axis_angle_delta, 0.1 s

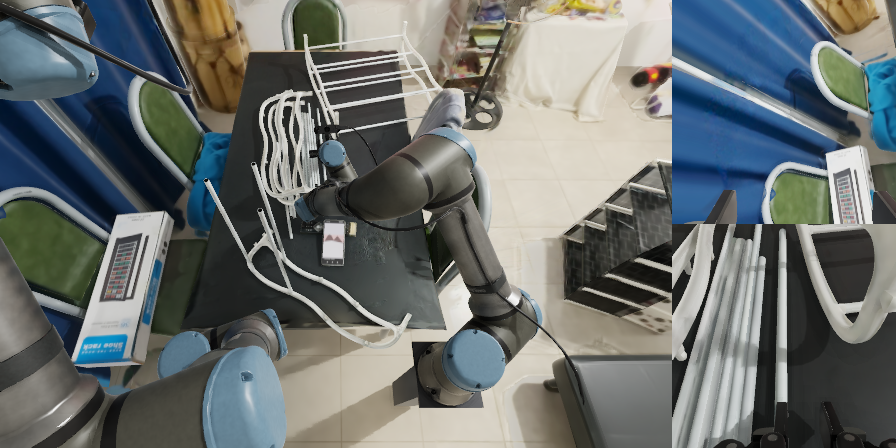R 773 19 24, 71 7 -70, 10 -99 0, 24. L 349 386 742, 54 53 -65, 1 -78 -62, 88. Camera -117 -17 972, 52 0 -86, 0 -100 0

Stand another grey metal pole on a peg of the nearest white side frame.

right position: -0.8 -0.3 -0.2; rotation: -0.38 0.91 0.17 0.4; gripper: 2.4
left position: 0.0 0.0 0.0; rotation: -0.55 -0.76 0.34 0.1
